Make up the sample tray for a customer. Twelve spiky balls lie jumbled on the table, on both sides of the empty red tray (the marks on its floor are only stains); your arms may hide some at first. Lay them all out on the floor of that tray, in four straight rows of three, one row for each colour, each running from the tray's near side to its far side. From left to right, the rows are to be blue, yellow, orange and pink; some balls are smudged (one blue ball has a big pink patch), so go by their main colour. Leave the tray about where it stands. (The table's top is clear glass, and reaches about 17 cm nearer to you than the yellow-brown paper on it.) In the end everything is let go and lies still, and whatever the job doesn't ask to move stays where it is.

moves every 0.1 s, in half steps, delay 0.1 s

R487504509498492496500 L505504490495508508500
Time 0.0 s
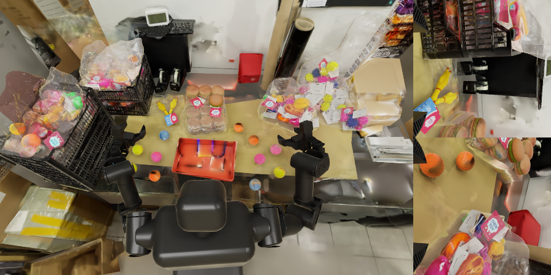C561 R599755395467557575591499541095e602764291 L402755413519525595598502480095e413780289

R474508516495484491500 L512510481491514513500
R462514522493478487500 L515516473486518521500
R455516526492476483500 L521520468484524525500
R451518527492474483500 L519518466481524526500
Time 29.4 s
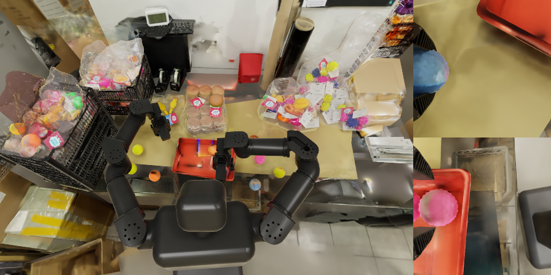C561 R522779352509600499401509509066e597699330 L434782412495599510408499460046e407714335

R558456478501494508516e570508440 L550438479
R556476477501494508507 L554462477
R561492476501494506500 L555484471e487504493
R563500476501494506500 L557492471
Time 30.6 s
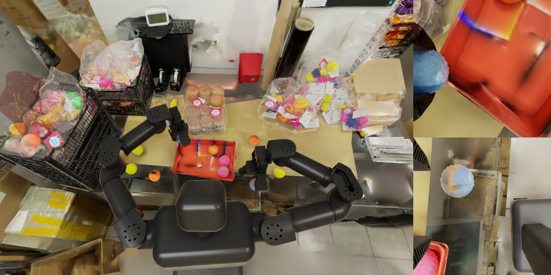C561 R554777339495600500400495498082e623708296 L462776397495599511408500460046e403712333

R521508490 L521500488
R518508496 L517498492
R521510494500498502500 L519500494
R521510492 L521502492
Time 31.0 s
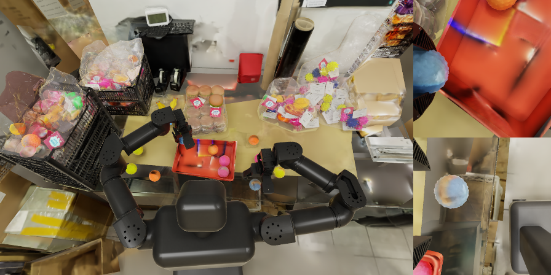C561 R558778337493600500400493495082e625710291 L466776395495599511408500461046e404711333

R517508494 L517502492
R515508495500500502500 L513502493e506486503
R513508495 L511502495e506484503
R512506497 L510496497
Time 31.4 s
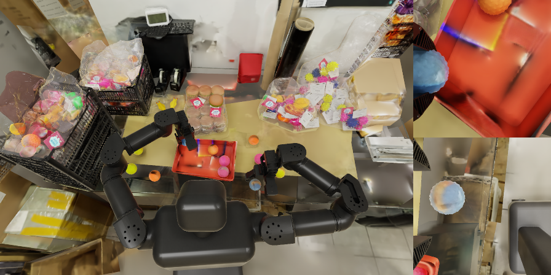C561 R561779336492600500400492495082e625711288 L468777393495599511408500461046e405710334

R512506497 L511498495
R512506497500500502500 L513498495
R508506497 L508498499
R506504499 L506496501
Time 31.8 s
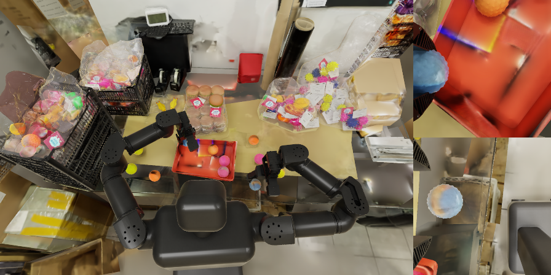C561 R562780335491600500401491495082e626712286 L470777393495599511408500461046e405709334

R504502500 L504496500
L502496500
hold
hold
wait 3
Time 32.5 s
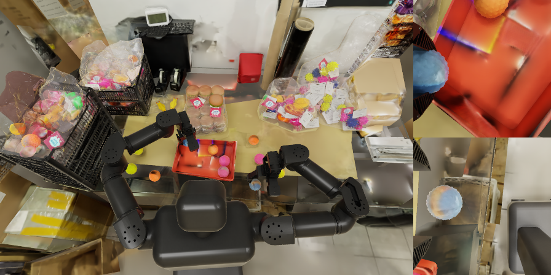C561 R562780335491600499401491495082e626712286 L470777393495599511408500461046e406710334

hold
R500520500 L500522500
R500540500 L500546500
R498556496 L498568496
R496560496 L498574496
R494552495 L498564498
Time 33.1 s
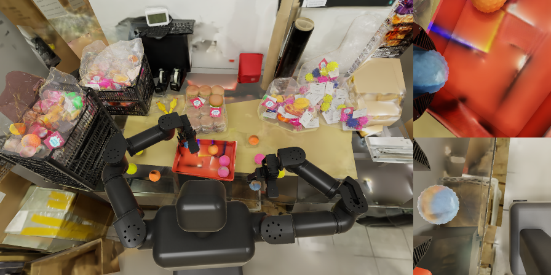C561 R562790335491600500401491495082e626713286 L470787393496599512408501461046e406713334

R494542495 L498554498
R496528498500498500460 L498536498
R498518498500498500460 L496526498
R498508500500500500460 L498514500500500500517
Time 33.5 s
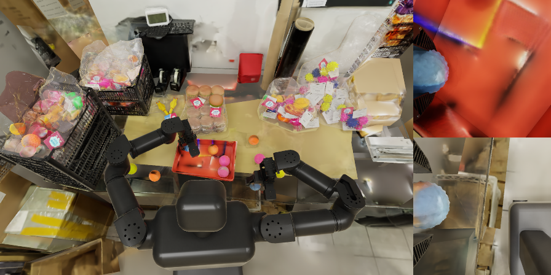C561 R562797335491600500401491494059e625713288 L470794392495599511408500461046e407716335

R498502500500500500460 L498510500500500500517
R498502500500500500460 L498506500500500500515
R498502498500500500460 L498506500500500500506
R498480498500500500460 L498484498
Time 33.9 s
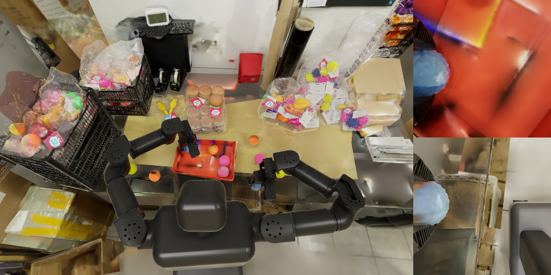C561 R562796335491600500401491494048e625713288 L470795392495599511408500461061e406716334

R498458498498500500460 L498462498
R491428505 L494426497500496500500
R487408509502502500490 L486406497502492500500
R466416515 L464416495504488500521e462474480
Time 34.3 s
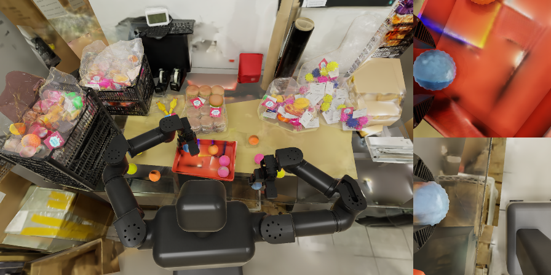C561 R561784334492600498400492495048e625711289 L469783391494599510409499458061e403713333

R446432519504504500490 L445436489504486500521
R436456518 L435462486502484500516
R434472518502502500490 L435474486502486502506
R432484516 L431488485502488502500
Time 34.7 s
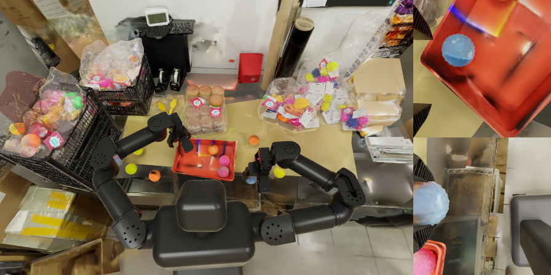C561 R549775338492600500400492499048e623708296 L457774388492599511414499449082e395709327

R430490515502502500490e474494562 L429494485502488502500
R430494515e470500563 L427498485502486502500
R428498513498500502490 L429498485502486502500e456488460
R430500515498502502490 L429498485502488502500e458488458
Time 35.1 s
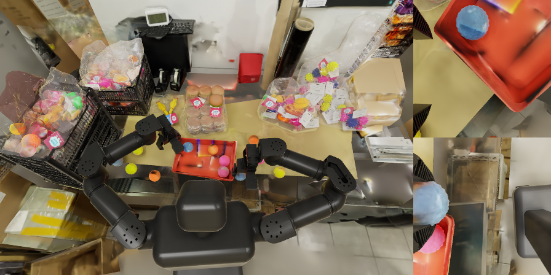C561 R535773342492600500400492500048e617706309 L442773385490599512419499441082e385709320

R432500518 L429498485504488502500
R430498515500502500490 L429500485504486500500
R430498515 L429500485502486500500
R430498515500502500490 L429500485502488502500
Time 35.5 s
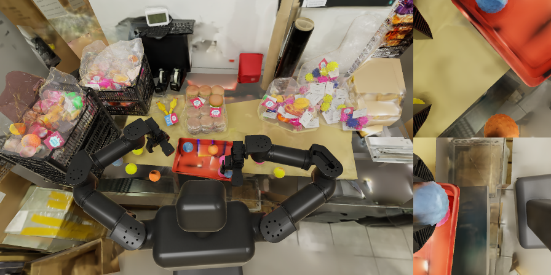C561 R520774346492600500400492503048e607704323 L426773382488598512426499433082e377708310

R432500516e449508553 L429500485502488502500
R430498515500504500490e447512549 L429500483502488502500
R430500515 L429498485502486502500
R430498515500502502490 L429498485502486502500
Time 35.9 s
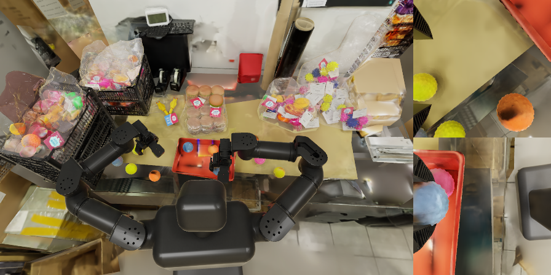C561 R508774349492600501400492505048e597705332 L414773379486598512431499427082e372709303

R432498516 L429500485502488502500
R432498518500504500490 L427500483502488502500
R430500517 L427500483502486502500
R430502515500504500490e437514532 L427504485502486502500
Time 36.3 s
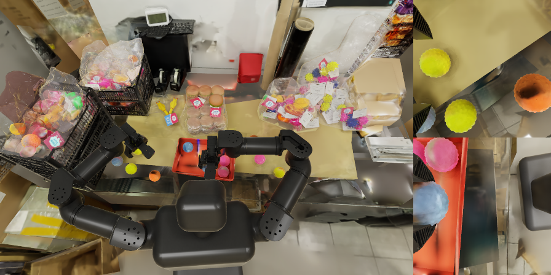C561 R494774353492600501401492507048e584705339 L400773376483598512438499421082e368710294

R432502516e437518528 L427508485502488502500
R430504515500502502490 L429510485502486502500
R430504517500504502490 L429512485502486500500
R436506516 L435516486502488500500
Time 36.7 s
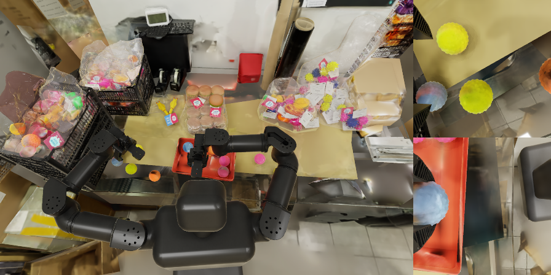C561 R481775356491600501401491509048e572707344 L386775373481597512445500416082e365711287

R446506515 L443518486500488502500
R457506512500502500490 L457518488500492502500
R475502506 L475512494
R480502504 L478510494500496500500
